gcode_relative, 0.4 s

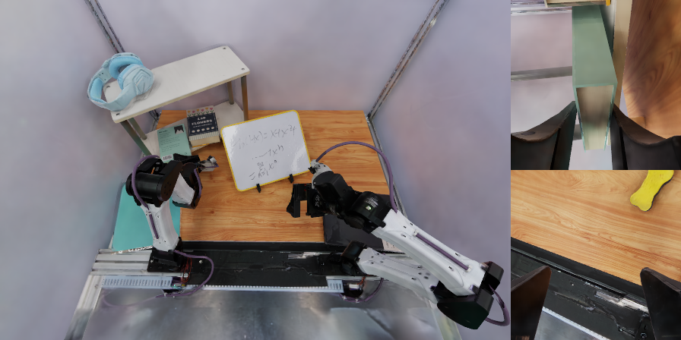R 156 -129 176, 49 41 -77, 24 -91 -33, 90. L 408 363 84, 91 39 -17, -16 -6 -99, 27. Camera -113 11 861, 51 2 -86, 2 -100 -1

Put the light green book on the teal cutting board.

T2 G91 G1 X-1.9 Y2.9 Z34.1 A0.0 B0.2 C0.0 S0.0
